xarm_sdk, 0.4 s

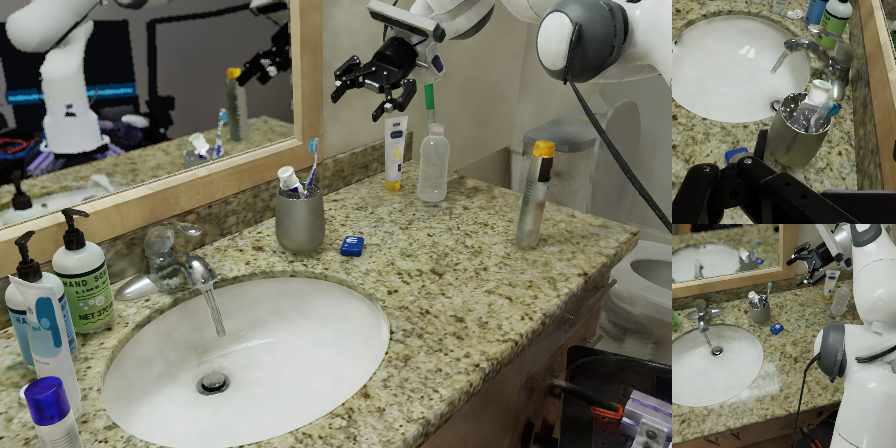R 609 -354 229, 31 82 -49, 95 -23 21, 88. Camera 246 626 527, 33 -83 -45, -93 -37 0
arm.set_servo_cartesian([609.4, -354.2, 229.3, 156.6, -57.6, 96.6])
arm.set_gripper_position(844)

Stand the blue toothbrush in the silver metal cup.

finish()
